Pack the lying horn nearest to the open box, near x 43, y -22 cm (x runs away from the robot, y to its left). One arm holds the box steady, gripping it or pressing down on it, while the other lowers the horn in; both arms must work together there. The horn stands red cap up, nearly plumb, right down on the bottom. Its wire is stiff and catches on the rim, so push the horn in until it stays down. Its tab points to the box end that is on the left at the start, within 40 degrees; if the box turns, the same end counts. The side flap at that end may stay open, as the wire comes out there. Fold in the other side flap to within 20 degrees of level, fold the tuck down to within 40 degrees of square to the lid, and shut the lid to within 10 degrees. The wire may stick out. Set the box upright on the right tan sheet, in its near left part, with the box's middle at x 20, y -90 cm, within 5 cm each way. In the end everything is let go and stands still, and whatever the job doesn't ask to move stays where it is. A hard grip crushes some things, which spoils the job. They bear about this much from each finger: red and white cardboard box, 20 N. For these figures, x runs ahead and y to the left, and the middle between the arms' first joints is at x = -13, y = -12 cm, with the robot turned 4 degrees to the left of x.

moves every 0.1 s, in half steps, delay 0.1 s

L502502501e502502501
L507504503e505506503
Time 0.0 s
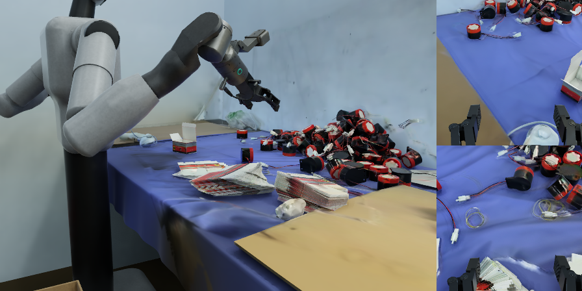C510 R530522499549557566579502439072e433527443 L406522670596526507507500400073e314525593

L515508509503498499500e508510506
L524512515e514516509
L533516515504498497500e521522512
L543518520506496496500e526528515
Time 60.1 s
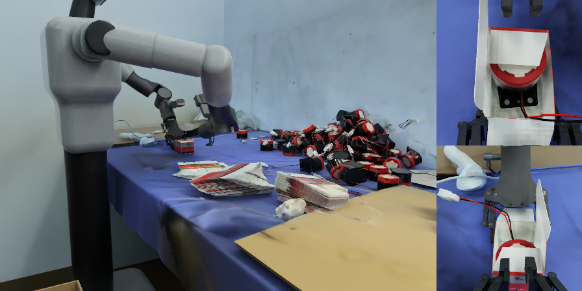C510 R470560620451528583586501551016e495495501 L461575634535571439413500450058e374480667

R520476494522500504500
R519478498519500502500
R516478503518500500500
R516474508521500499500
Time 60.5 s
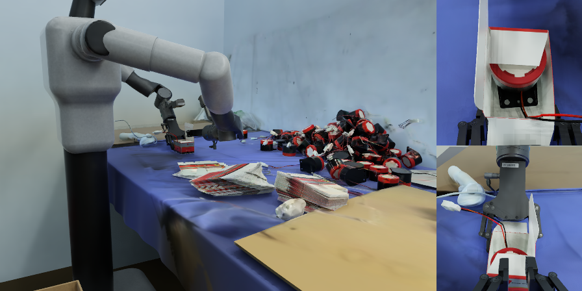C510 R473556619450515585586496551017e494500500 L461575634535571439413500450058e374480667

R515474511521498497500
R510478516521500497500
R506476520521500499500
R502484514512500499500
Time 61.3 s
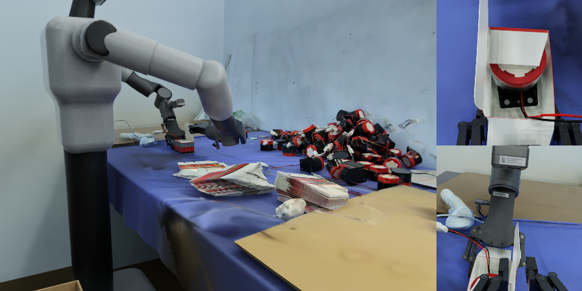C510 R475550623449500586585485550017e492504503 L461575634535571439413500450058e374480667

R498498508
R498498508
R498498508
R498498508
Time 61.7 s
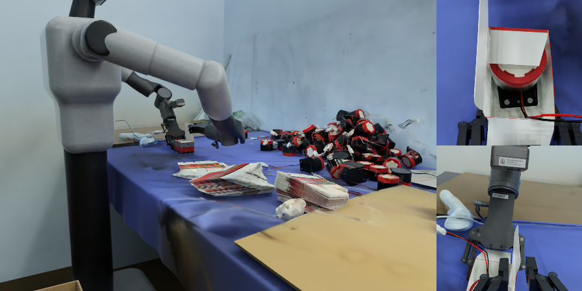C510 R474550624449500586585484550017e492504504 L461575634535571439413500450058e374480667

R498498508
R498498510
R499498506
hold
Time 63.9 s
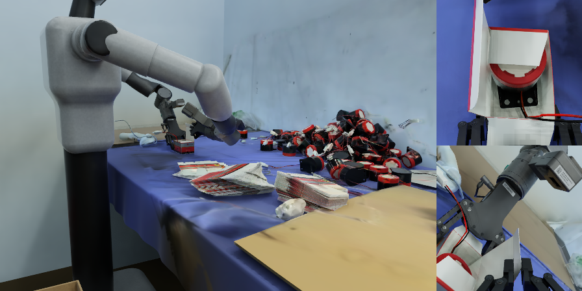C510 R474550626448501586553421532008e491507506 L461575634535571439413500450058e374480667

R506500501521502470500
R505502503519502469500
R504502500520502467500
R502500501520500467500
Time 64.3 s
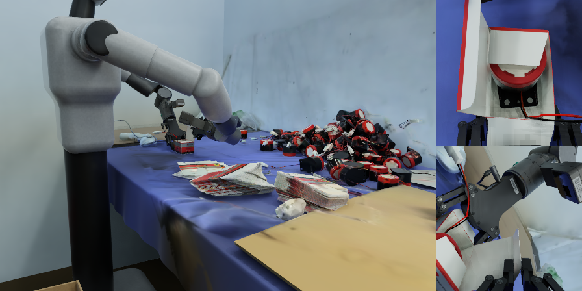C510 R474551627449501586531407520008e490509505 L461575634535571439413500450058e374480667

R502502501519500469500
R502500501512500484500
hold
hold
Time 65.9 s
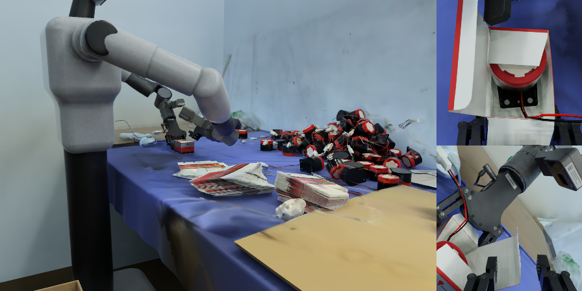C510 R475552627452502588550418529040e491508504 L461575634535571439413500450058e374480667

R504500502477502531507
R502502501478502529505
R500504500478502529500
R498510499477502531500
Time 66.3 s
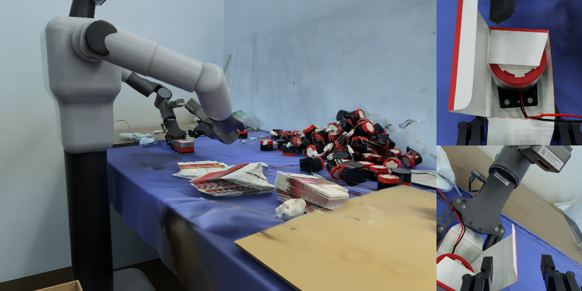C510 R476552628454505588568438539048e492506504 L461575634535571439413500450058e374480667

R497510496475502530500
R497510496476502528500
R497506496478500529500
R499508497477502531500
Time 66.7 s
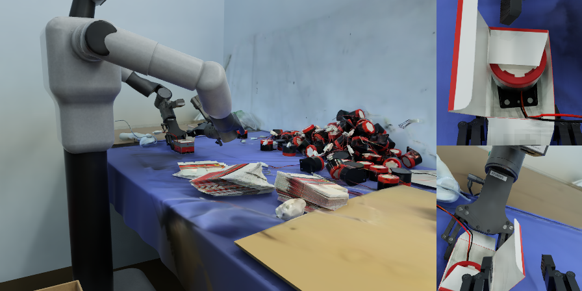C510 R475554628453510588580462547048e492504504 L461575634535571439413500450058e374480667

R492504494477502527500
R481498489478500523500
R477492487483500518500
R475490486484500515500
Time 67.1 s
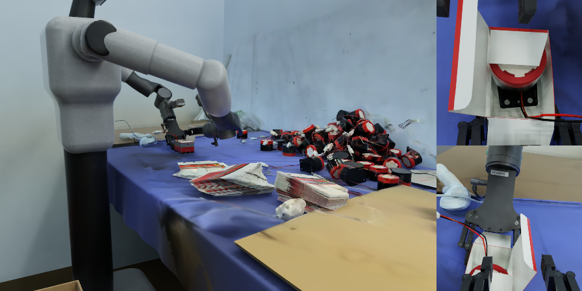C510 R473555626452516586585486550048e493503502 L461575634535571439413500450058e374480667

R477490487486500511500
R475494486489500510500
R474498485491500509500
R478500485492500507500
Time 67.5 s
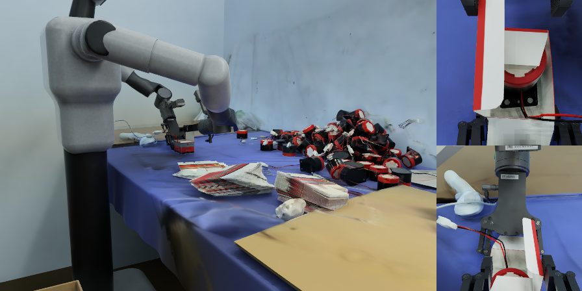C510 R469554624451519585586498551048e494501499 L461575634535571439413500450058e374480667

R480504486
R480508486
R478512485
R485508489
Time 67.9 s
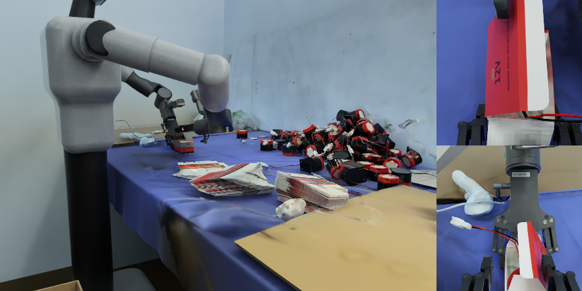C510 R465554622450520584586501550048e494500497 L461575634535571439413500450058e374480667

R488510492
R490514493
R487518490
R489516490
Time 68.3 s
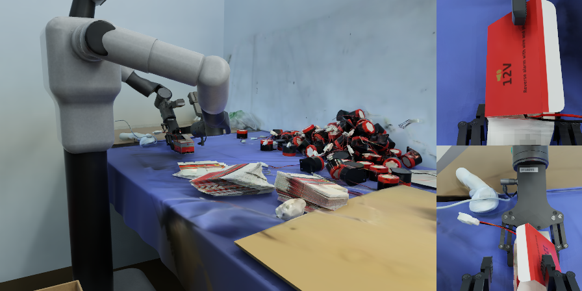C510 R462556621450520584586501551048e494501496 L461575634535571439413500450058e374480667

R492510494
R494510495
R494512495
R494514495
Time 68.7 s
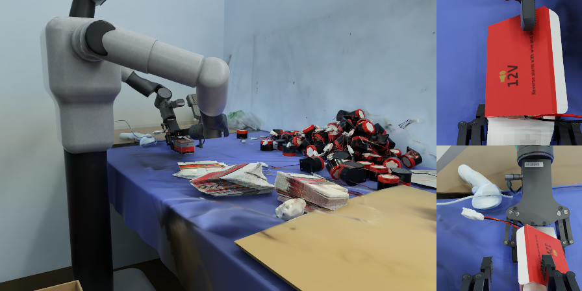C510 R461558620450520584586501551048e493502496 L461575634535571439413500450058e374480667

R495512496
R497512496
R497512496
R497512496
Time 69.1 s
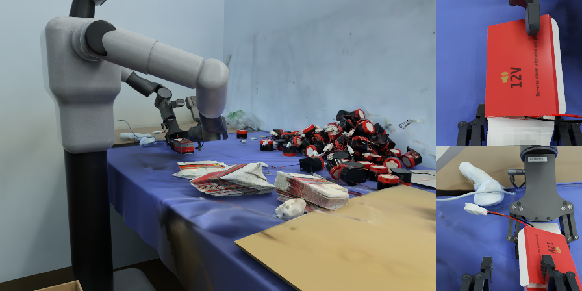C510 R460560619450520584586501551048e493503496 L461575634535571439413500450058e374480667

R497512496
R497510496
R497512496
R497514496
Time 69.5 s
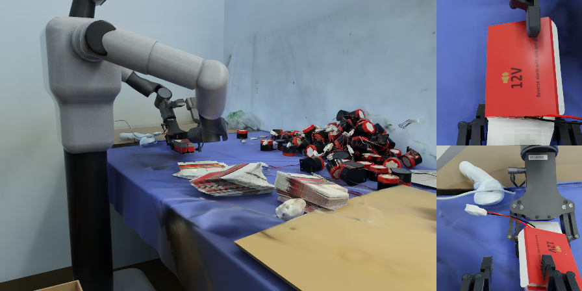C510 R460561619450520585586501550048e493504496 L461575634535571439413500450058e374480667

R497516496
R497516496
R495518496
R496520494
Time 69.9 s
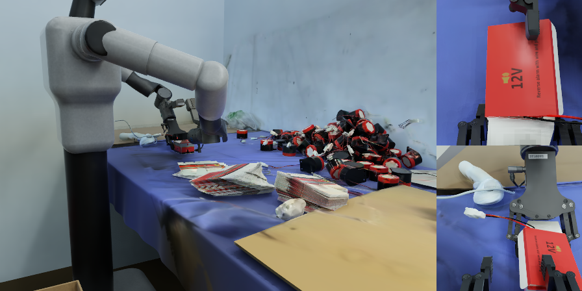C510 R460561619450519585586500550048e493504497 L461575634535571439413500450058e374480667

R496520494
R496518494
R498514495
R500510496
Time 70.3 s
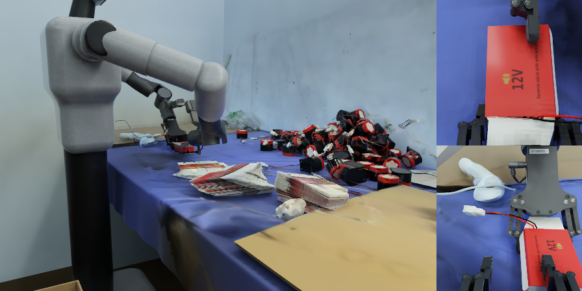C510 R460563619450520585586501550048e492505497 L461575634535571439413500450058e374480667

R500508496
R499506497
R499504497
R499504497
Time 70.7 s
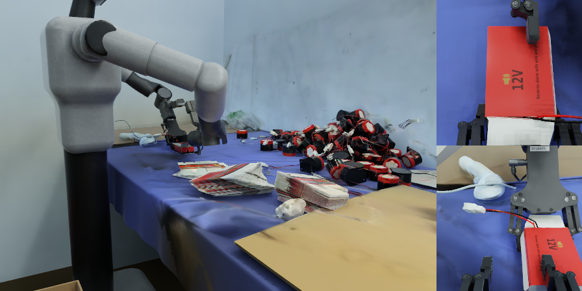C510 R460564619450520585586501550048e492505497 L461575634535571439413500450058e374480667

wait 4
R505492498496500498505
R512482499495500496505
R513482500
R523484502495500496508
R527488504492500494508
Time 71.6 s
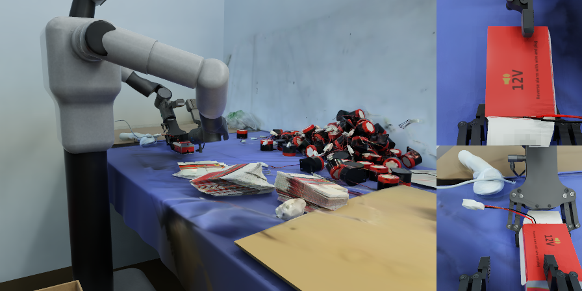C510 R461563618450525583586501551054e493503496 L461575634535571439413500450058e374480667

R537488506493502492505
R526488506495502496500
R526492506495502496507
R529496505492500494507
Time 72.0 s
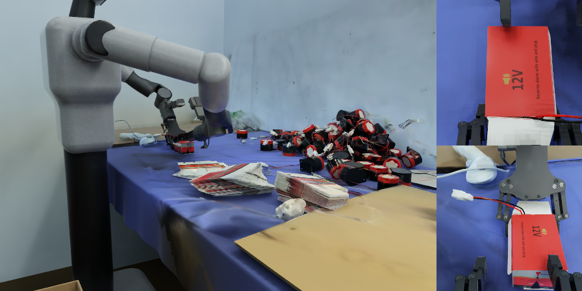C510 R465564618451532581586501551061e494499497 L461575634535571439413500450058e374480667

R533498504490502493505
R523502508496502494500
R508506511499500497500
R504512511499500497500
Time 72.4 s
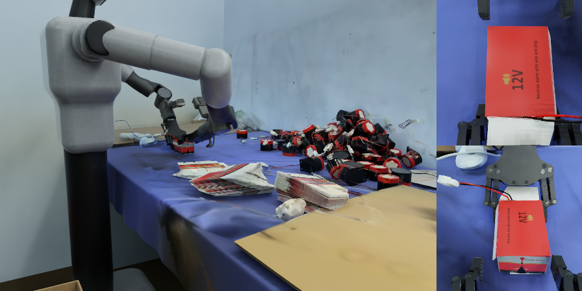C510 R470566617453540579586501551067e495497498 L461575634535571439413500450058e374480667

R505512509
R502510510499500497506
R501506512499500497506
R500502513
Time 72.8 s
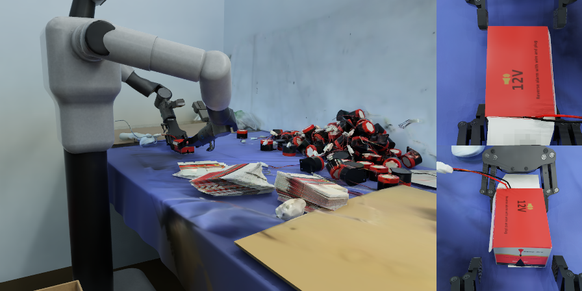C510 R470571618453543578586501551070e495498500 L461575634535571439413500450058e374480667

R503502512
R501502512500502500500
R501500512
R502494510
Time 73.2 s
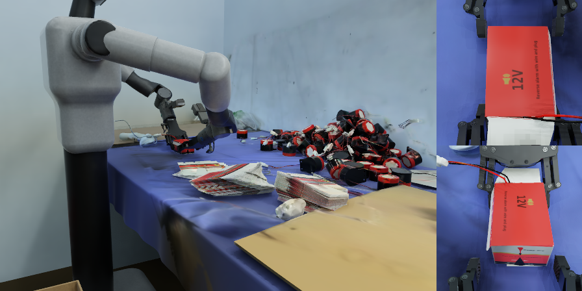C510 R470573619454544577586502551072e494499502 L461575634535571439413500450058e374480667

R501494512
R498492514
R497492516
R498492514
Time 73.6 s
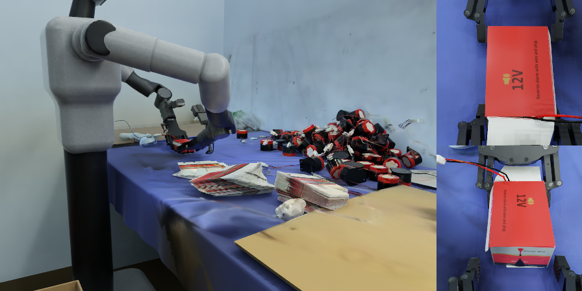C510 R470574619454545577586502551072e494500503 L461575634535571439413500450058e374480667

R500492515
R500490515
R500490515
R499492517
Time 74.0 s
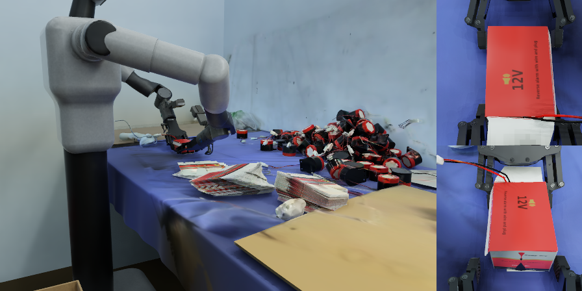C510 R469575621454545577586502551072e494500504 L461575634535571439413500450058e374480667

R499492517
R499490517
R500488515
R500488513
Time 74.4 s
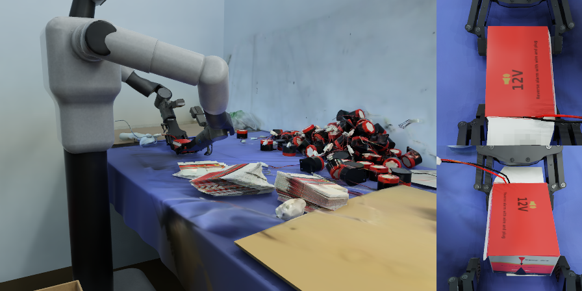C510 R468576622454545577586502551072e493501505 L461575634535571439413500450058e374480667

R501488512
R502488510
R502488510
R503488508
R501490507
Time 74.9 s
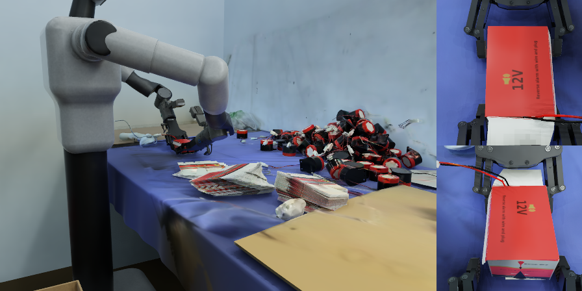C510 R468576623454544577586502551072e493501506 L461575634535571439413500450058e374480667

R500492504
R501494503
hold
hold
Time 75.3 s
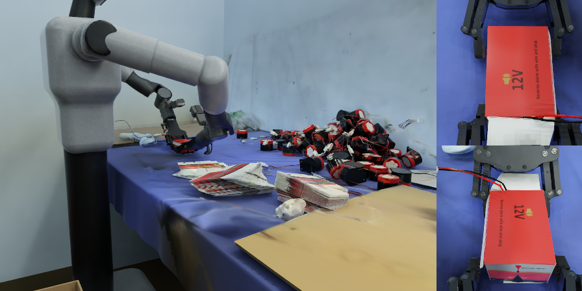C510 R468575623454543578587501550072e493501506 L461575634535571439413500450058e374480667

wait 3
R498500499500500500494
R498500499500500500494
R500500500500500500489
R503502499500500500489
R502502501500500500489
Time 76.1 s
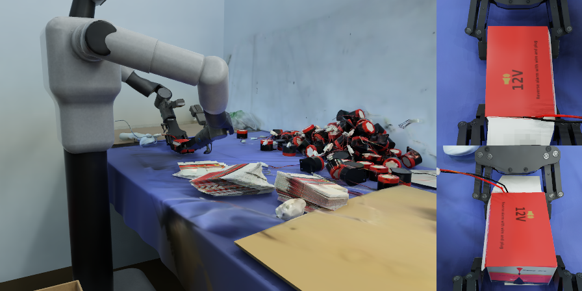C510 R468574623454543578586501550062e493501506 L461575634535571439413500450058e374480667

R500502500498500499489
R498502499498500499489
R498502499500500500494
R500500500500500500494
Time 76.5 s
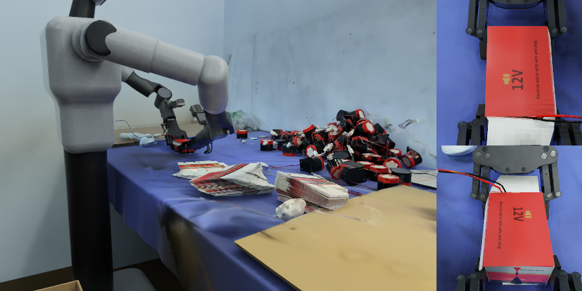C510 R468574624454544578586501550058e493501506 L461575634535571439413500450058e374480667

R500500500500500500494
R500500500500500500504
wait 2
L500500500500500500515
L500500500500500500515
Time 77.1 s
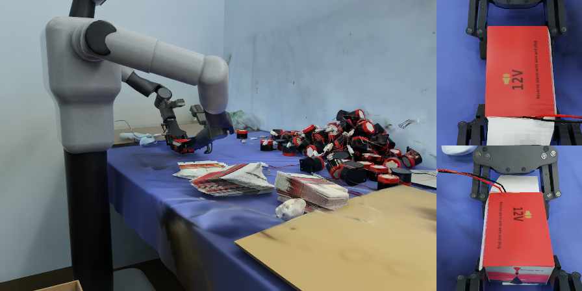C510 R468574624454543578587501550058e493501506 L461575634535571439413500450059e374480667

L500500500500500500512
hold
hold
hold
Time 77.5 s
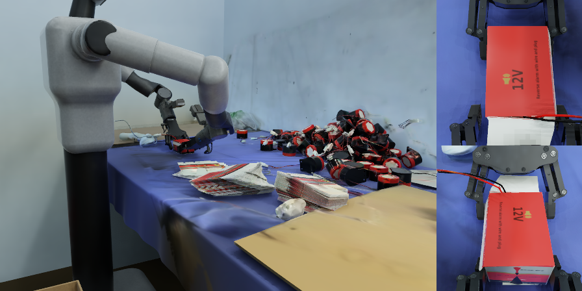C510 R468574624454543578587501550058e493501506 L461575634535571439413500450072e374480667

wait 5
R503498495 L496492509
R504496491 L491484515
R508494488 L491478520
R505496494 L494484513
R505496494 L495484511
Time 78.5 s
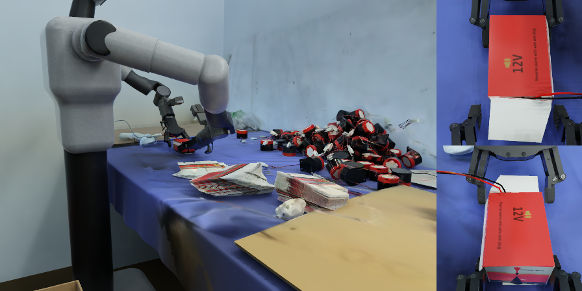C510 R469574622454543578587501550058e494500504 L460572637535571439413500450072e372479668

R504494491 L491482514
R508492488 L491478520
R505494494 L494486513
R503490495 L497484512
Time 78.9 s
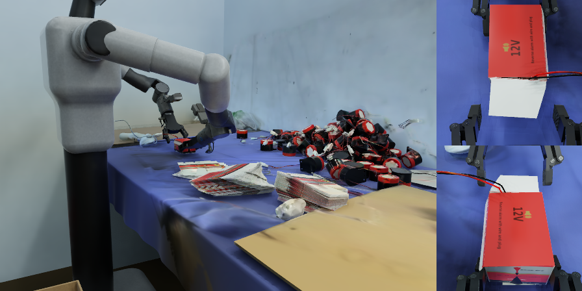C510 R470573620454544578587501550058e494500503 L458569639535571438413499450072e369478668

R503484493 L493480514
R507480490 L492476518
R505486494 L495484511
R504482497 L496482509
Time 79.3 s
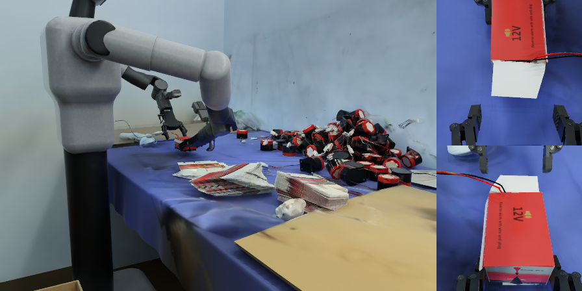C510 R471571619454544578586501550058e495498501 L457565642535571439413499450072e367477668

R504476495 L494478508
R507470494 L494472513
R504480497 L497482507
R500486500 L501492503
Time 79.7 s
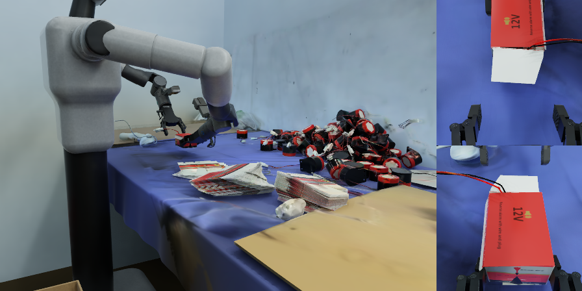C510 R471567618454544577586501550058e495496499 L455561644535571439413499450072e365476667

R501490498
R504488500
R504488500
R503488499
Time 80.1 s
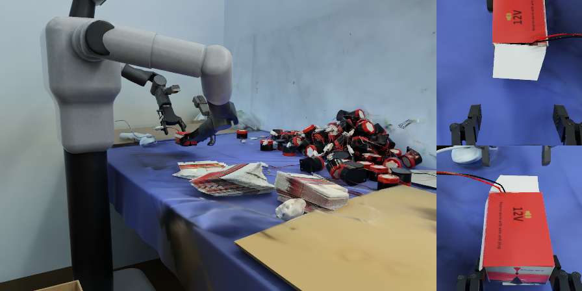C510 R471565618454544577586501550058e496495498 L456561644535571439413500450072e364476667

R503488499
R503488499
R503486499
R503488499
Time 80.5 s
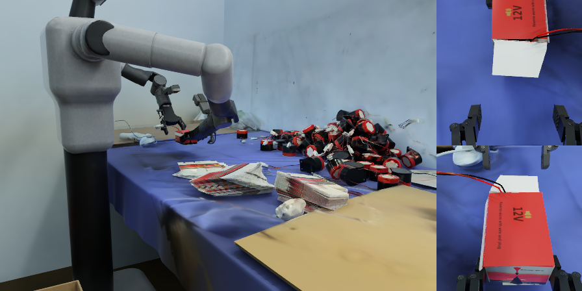C510 R472564617454544577586501550058e496494497 L456561644535571439413500450072e364476667

R503488499
R503492499
R502494501
R500496500
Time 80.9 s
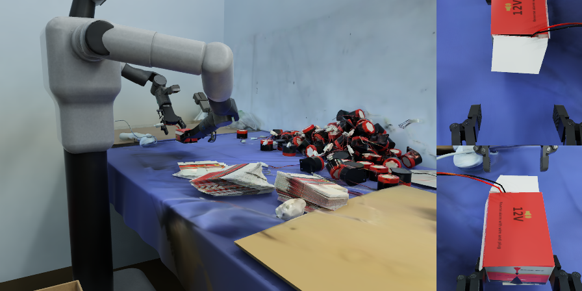C510 R472562617454544577586501550058e496493497 L455561644535571439413500450072e364476667

hold
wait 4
R499498502e500502500
R498494504501502503500e499506497
R495490506504502506500e497514492
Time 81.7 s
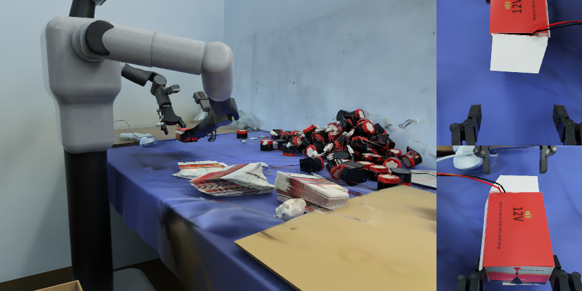C510 R472561617454543578587501550058e496493496 L455561644535571439413500450072e364476667

R491484509505504509500e494522489
R492478512506508511500e492530483
R497470512509510513500e490534478
R499466511510510516500e486540474
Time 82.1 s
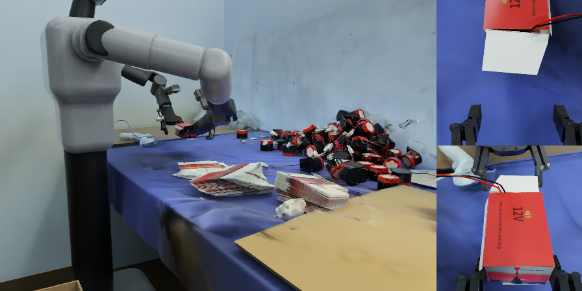C510 R471557619455537581588505547058e495498493 L455561644535571439413500450072e364476667

R507462508509514518500e483544470
R515458505509516518500e481546465
R526456501509518518500e476548462
R540456494511520518500e473548459
